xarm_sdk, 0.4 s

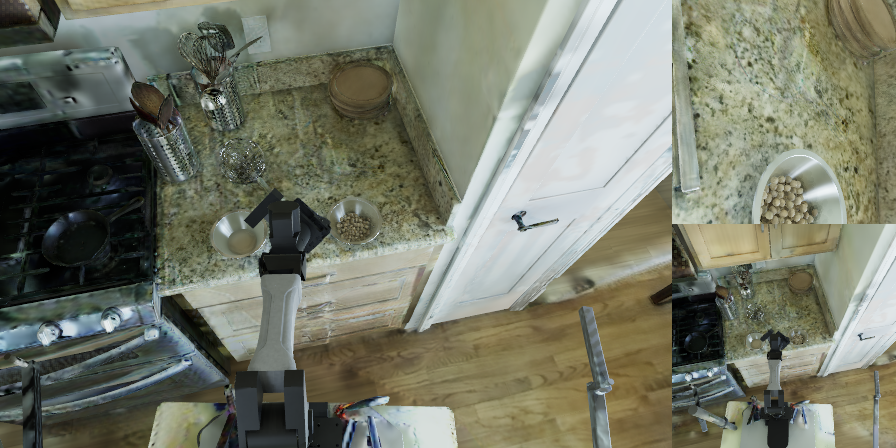R 411 -60 123, 81 -18 -55, 30 -68 67, 43. Camera -88 -86 966, 52 -1 -86, -2 -100 0
arm.set_servo_cartesian([410.7, -59.8, 122.5, 129.5, -29.9, 55.0])
arm.set_gripper_position(489)

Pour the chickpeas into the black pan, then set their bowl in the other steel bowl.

arm.set_servo_cartesian([425.9, -64.8, 111.0, 129.6, -29.8, 54.9])
arm.set_gripper_position(502)
